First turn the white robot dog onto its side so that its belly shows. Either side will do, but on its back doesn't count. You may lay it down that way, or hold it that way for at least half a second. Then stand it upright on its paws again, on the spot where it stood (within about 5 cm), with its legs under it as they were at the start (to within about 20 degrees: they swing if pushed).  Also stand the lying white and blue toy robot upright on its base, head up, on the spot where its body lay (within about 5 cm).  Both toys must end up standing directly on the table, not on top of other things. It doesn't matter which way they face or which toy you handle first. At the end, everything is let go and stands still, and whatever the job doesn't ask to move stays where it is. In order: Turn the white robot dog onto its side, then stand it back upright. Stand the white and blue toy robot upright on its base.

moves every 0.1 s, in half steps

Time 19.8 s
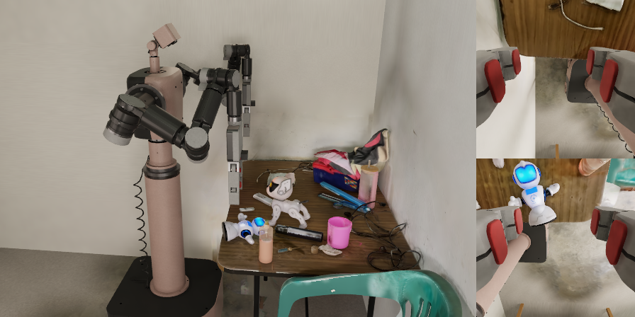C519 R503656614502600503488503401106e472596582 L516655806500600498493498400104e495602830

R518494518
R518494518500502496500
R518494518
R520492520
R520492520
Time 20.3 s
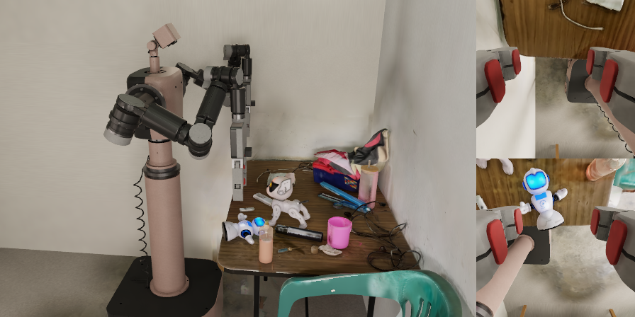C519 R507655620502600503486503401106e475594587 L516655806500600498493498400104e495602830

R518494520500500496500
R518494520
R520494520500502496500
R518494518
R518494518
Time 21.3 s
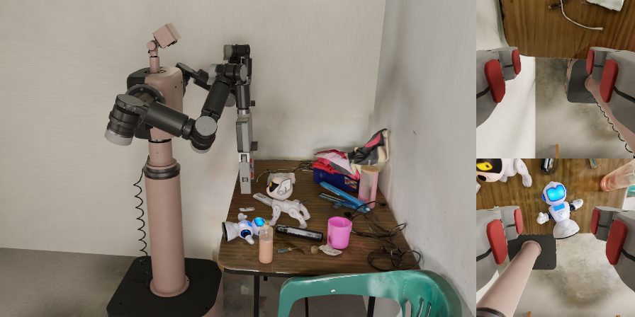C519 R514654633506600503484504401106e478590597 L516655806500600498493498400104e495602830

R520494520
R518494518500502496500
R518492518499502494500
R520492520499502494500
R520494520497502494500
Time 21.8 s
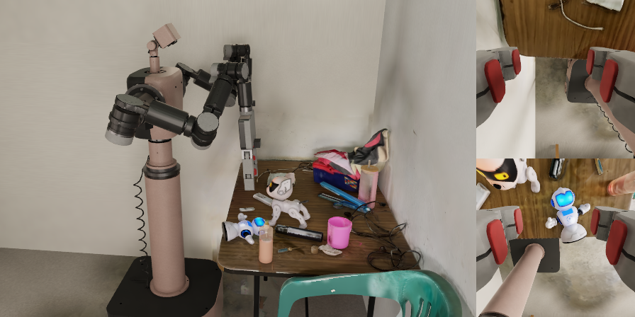C519 R518653639509600502483504401106e479589601 L516655806500600498493498400104e495602830

R518494520497502494500
R518492520
R520492520499502494500
R520494520499502494500
R518494518499502494500
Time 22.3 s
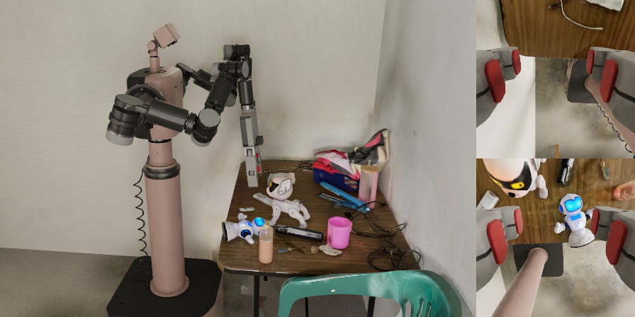C519 R522653645512599501481504402106e480587607 L516655806500600498493498400104e495602830

R518492516499502494500
R520492518499504494500
R520494520499504492500
R518494520499502492500
R518494520497502494500
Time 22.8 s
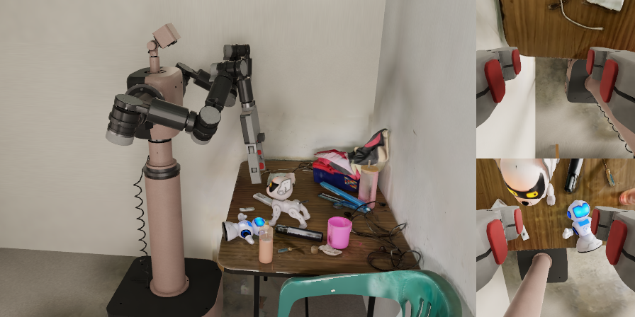C519 R525652651517599501479504402106e480586611 L516655806500600498493498400104e495602830

R520494520497504494500
R520492520499504492500
R518492518499502492500
R516494516499502494500e499506524
R515494512499504494500e499508524
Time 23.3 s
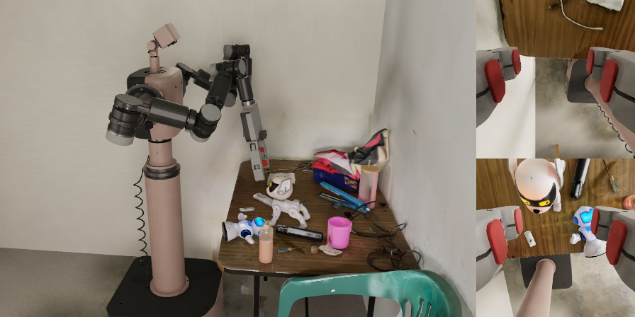C519 R529651657522598499476504403106e480585617 L516655806500600498493498400104e495602830

R514496515499504494500
R513494511499502492500
R513494511499502494500
R513494509497502494500
R513494507497502494500
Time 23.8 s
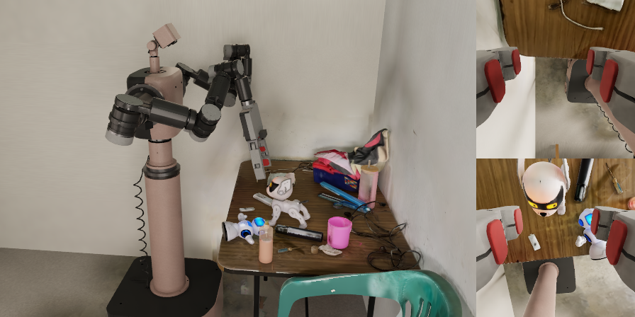C519 R531651660525597498474505404106e479586621 L516655806500600498493498400104e495602830

R511494507
R511494505500502496500
R510494503
R510494503499502494500
R510494503
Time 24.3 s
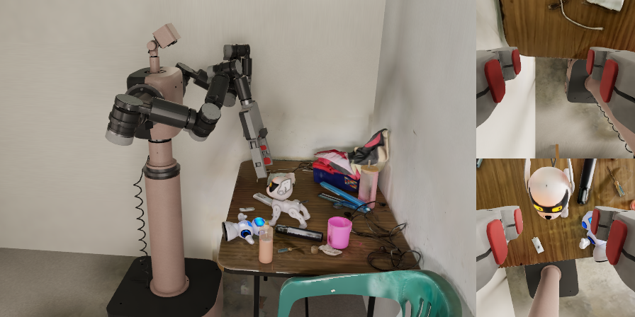C519 R532651662528596497473505404106e479586622 L516655806500600498493498400104e495602830

R508494503
R508494501
R510496501500500496500
R510496501e499506510
R508494501498502496500e497504512
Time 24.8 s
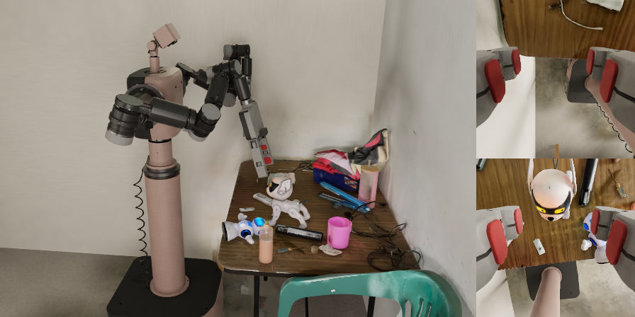C519 R533651664529596497472505404106e479586624 L516655806500600498493498400104e495602830

R506494503
R508494501
R510494501
R510496499500500496500
R508494501
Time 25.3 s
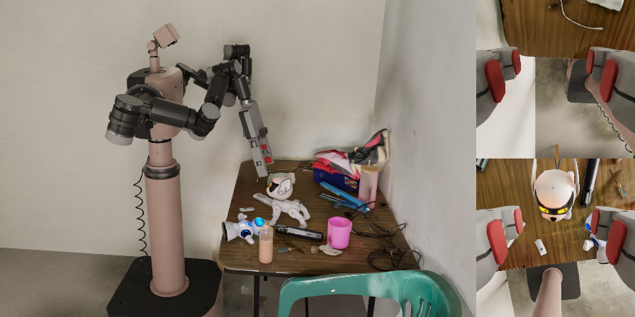C519 R533651665530595497472505404106e479586625 L516655806500600498493498400104e495602830

R508494501500502496500
R508494499
R508494499
R508494499
R508496497
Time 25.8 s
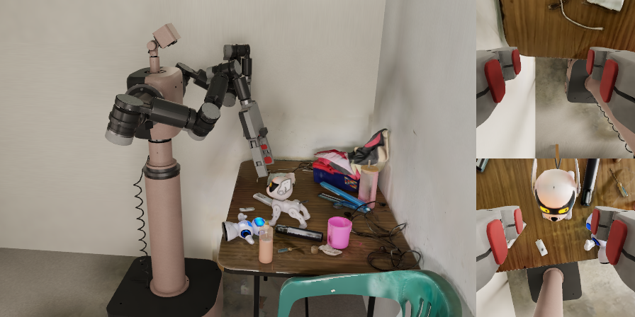C519 R533651666530595496471505404106e479586626 L516655806500600498493498400104e495602830

R508496495
R506494495
R506494497
R504496498
R502498498
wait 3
R506510499
R512522499
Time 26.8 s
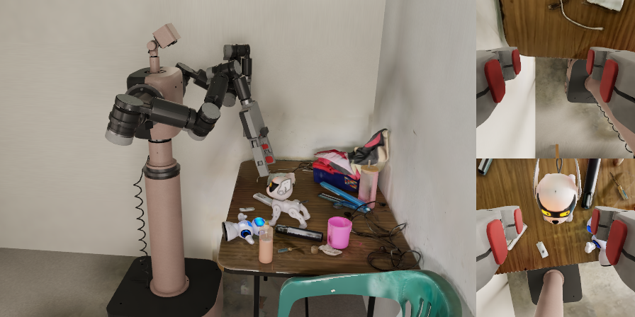C519 R535651666531595496471506404106e479587626 L516655806500600498493498400104e495602830

R512526499
R510526499498502502500
R510524499
R512526501
R510526499
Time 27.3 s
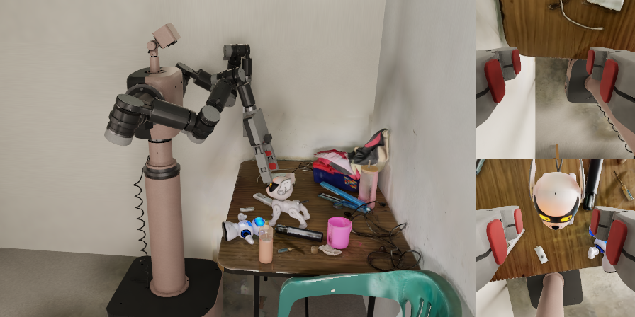C519 R538658665530595495470505405106e479589626 L516655806500600498493498400104e495602830

R506516497
R506516499e497516510
R508524499e495520513
R506528501
R506528499
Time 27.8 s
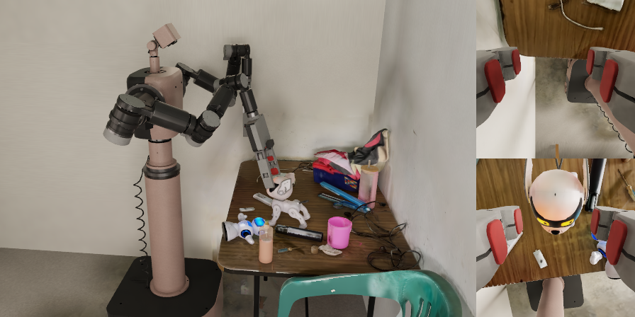C519 R541664665530595495470505405106e478594627 L516655806500600498493498400104e495602830

R508528497
R508526497
R508524497498500502500e495512511
R504516500e495510513
R502514504
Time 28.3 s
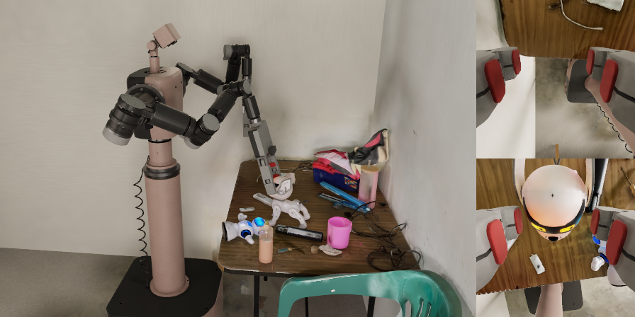C519 R543670664530595494470503405106e478597628 L516655806500600498493498400104e495602830

R504516500
R504518498
R504516500
R504514500
R504512498
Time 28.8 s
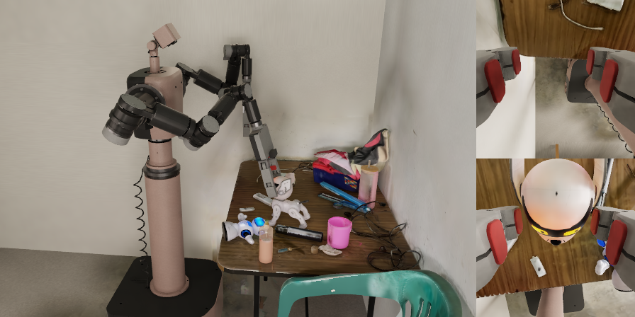C519 R544674665529595495470504405106e477598628 L516655806500600498493498400104e495602830

R504510498
R502510500e495514507
R502510500e495516509
R500510502
R502508500
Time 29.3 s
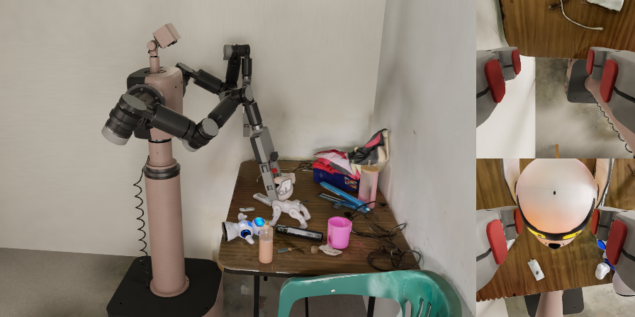C519 R545676664530595494470503405106e477601628 L516655806500600498493498400104e495602830

R502506500
R502506500
R500506500
R500506500
R502504500
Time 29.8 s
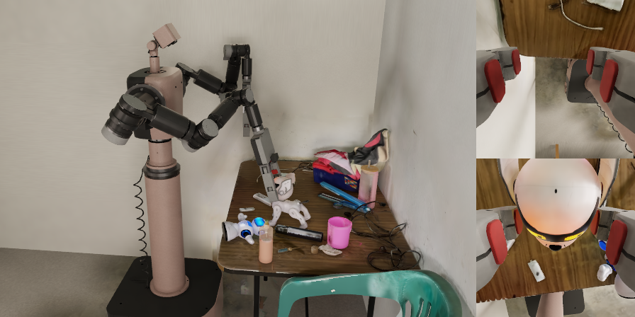C519 R545678664529595494470504405106e476601628 L516655806500600498493498400104e495602830

R502504500
R502504500
R500504500
R500506500
R502506500
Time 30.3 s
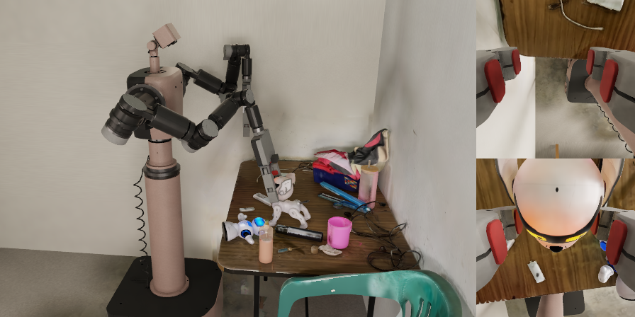C519 R545679664529595495470504405106e476602629 L516655806500600498493498400104e495602830

R502504500
R500504500
R500504500
hold
hold
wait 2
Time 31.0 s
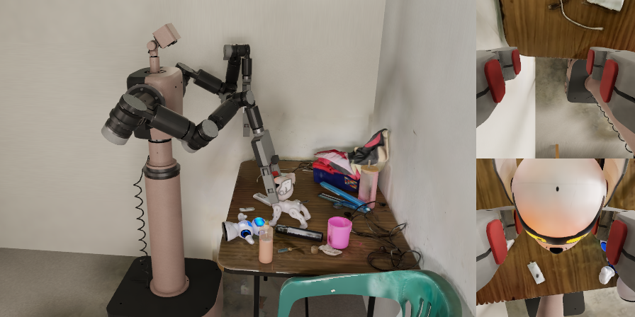C519 R545679664529595495470504405106e476602629 L516655806500600498493498400104e495602830

R500500500500500500460
R500500500500500500460
R500500500500500500460
R500500500500500500460
R500500500500500500460
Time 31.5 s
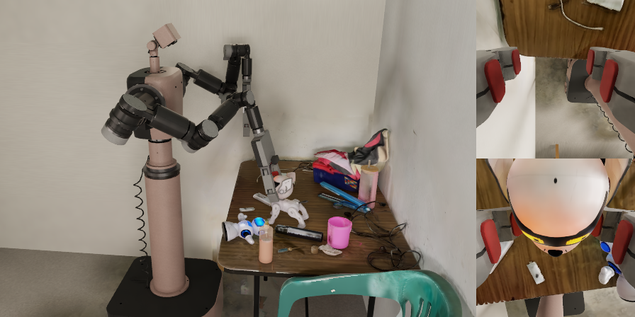C519 R545680664529595494470504405075e476602628 L516655806500600498493498400104e495602830

R500500500500500500460
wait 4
R502488500
R502476500502500498490
R502472500
R502472502504500498490
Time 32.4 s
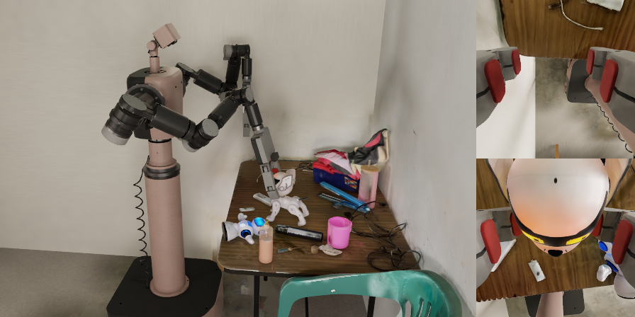C519 R545676664530595495471505404075e477601628 L516655806500600498493498400104e495602830

R502472502
R504472502
R504472502502500498490
R502474502
R508480503511498493490
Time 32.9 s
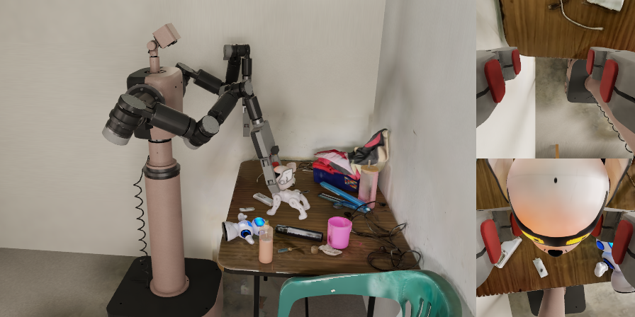C519 R546668665533595499471509405075e477599626 L516655806500600498493498400104e495602830

R519480506519498488490
R519482508521498488490
R519488506523498487490
R523490506527498485490
R516494502519498488490
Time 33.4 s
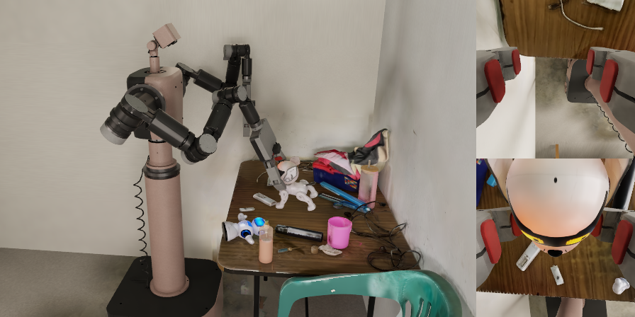C519 R552664666544588518475531408075e475612613 L516655806500600498493498400104e495602830

R514496502519498488490
R521492506527498485490
R512498501517500490490
R512496503519500490490
R519492508527498487490
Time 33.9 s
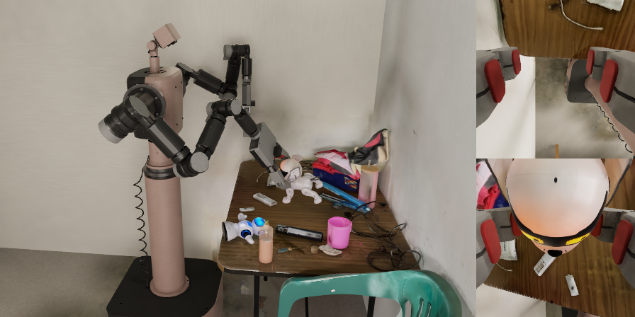C519 R557662669553576537482553417075e468624604 L516655806500600498493498400104e495602830

R512498499517500492490
R510498501519500492490
R517494506527500487490
R510498501519502492490
R506502499517502494490
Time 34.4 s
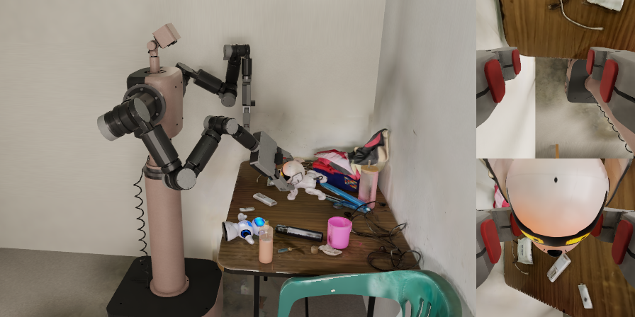C519 R560661670560563550487569429075e457635598 L516655806500600498493498400104e495602830

R513494505523502489490
R508502501519502494490
R506504501521502494490
R510496503525504491490
R504502502519504494490
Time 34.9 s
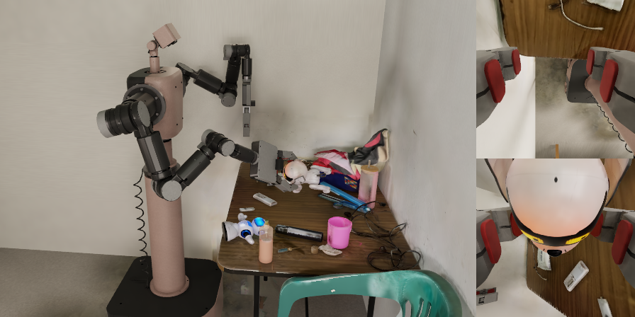C519 R563660671565546560491583445074e445644596 L516655806500600498493498400104e495602830

R506500501523504491490
R506498503527504491490
R502504502518504496490
R502504502521508494490
R502498502531510491490
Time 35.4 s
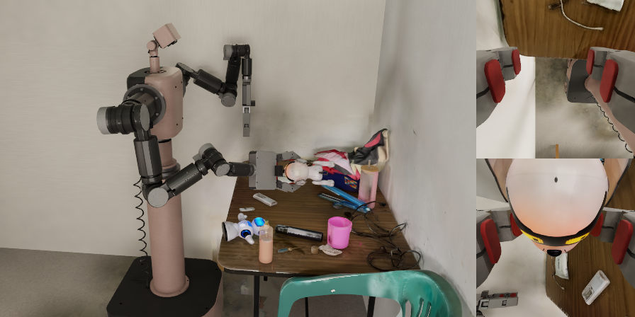C519 R565658672572526564497594466075e433650598 L516655806500600498493498400104e495602830

R498504500533512492490
R496506498531514493490
R492510501524514495490
R492510499516512496490
R494502501514510497490
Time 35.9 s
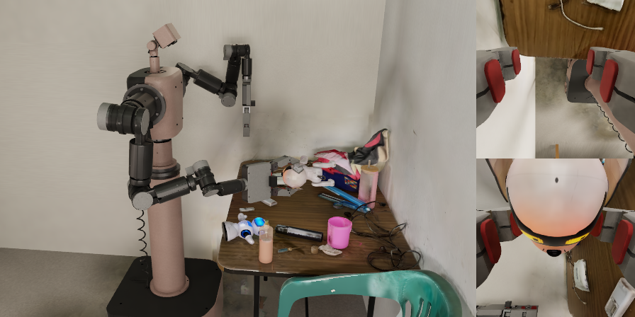C519 R564659671581507558499599488075e420655603 L516655806500600498493498400104e495602830

R494506501512508497490
R496504500508504497490
R494506503506502499490
R496502498506506499490
R494502499506506499490
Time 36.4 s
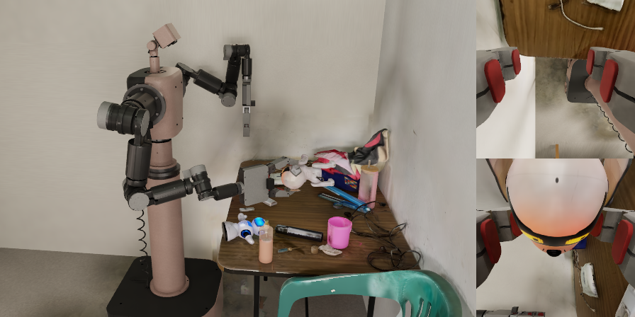C519 R563660671584501554501600496075e417655603 L516655806500600498493498400104e495602830

R496500500508506497490e493500487
R496504500506506497490e496500482
R494506501504504500490
R494502501506504497490
R496502498506506497490
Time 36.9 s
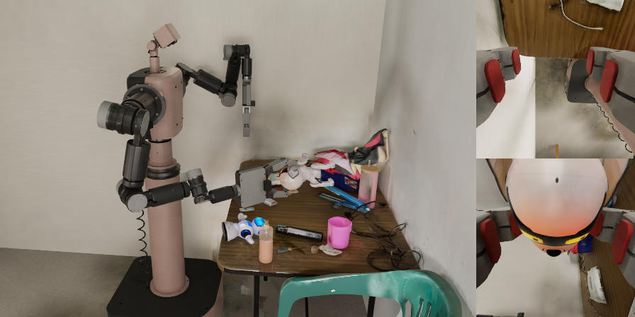C519 R562660670587496549503600502075e415655600 L516655806500600498493498400104e495602830

R494506503e491502509
hold
hold
hold
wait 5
R508498501490490503490
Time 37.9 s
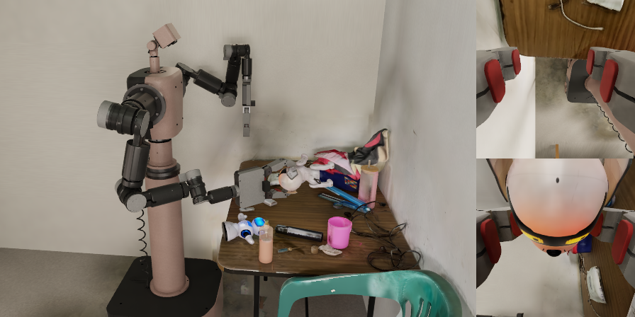C519 R561661671586498551502600501075e416655600 L516655806500600498493498400104e495602830

R515494504479480506490
R516490500475480507490
R517490494473482507490
R510494499469482507490
R508492497469486507490
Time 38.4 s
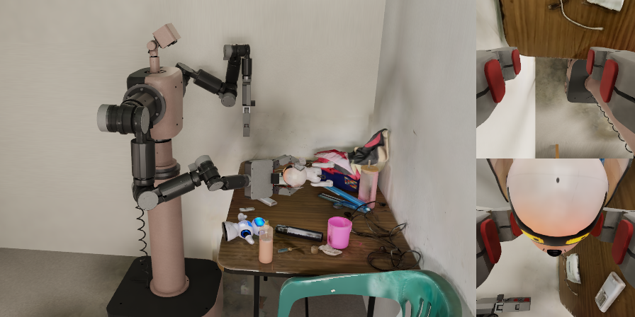C519 R564660672575519564496597475075e427652599 L516655806500600498493498400104e495602830

R504492496467488508490
R500494496467488508490
R496498496469490509490
R495500494467492510490
R491500495467494512490
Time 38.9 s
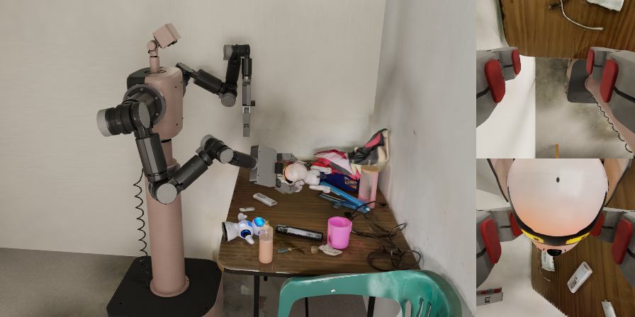C519 R562661671565546560491584446075e444644595 L516655806500600498493498400104e495602830

R491500493465496512490
R489500493465496510490
R487498495467496512490
R483504494467498514490
R483504494467498514490
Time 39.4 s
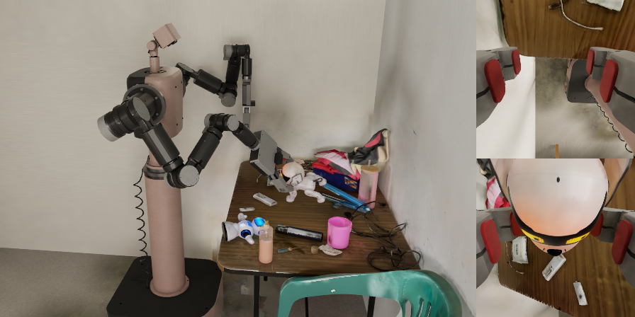C519 R558663668556571543483561422075e462630598 L516655806500600498493498400104e495602830

R481504494467500514490
R481504492467500514490
R479504494469500515490
R479504492471502515490
R489502495481502510490
